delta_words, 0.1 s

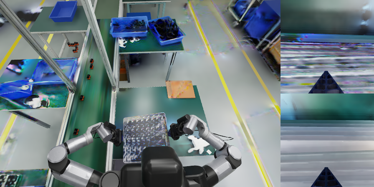R 212 1090 240, -31 95 -2, 6 0 -100, 0. L -145 1091 208, 31 95 2, -7 0 100, 0. Camera 1243, -1 87 50, 100 1 0

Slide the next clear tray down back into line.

R left 2 down 1 tipleft 1 L right 3 down 1 tipright 1
